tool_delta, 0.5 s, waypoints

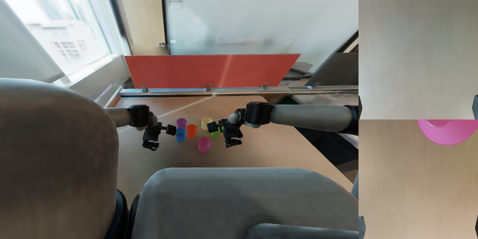R 235 442 290, -1 100 1, -1 -1 100, 89. L -125 452 278, 0 100 -3, 1 -3 -100, 89. Base. Camera 628, 0 72 69, 100 0 0

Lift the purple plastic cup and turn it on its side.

L500500500500500500499 B524503500
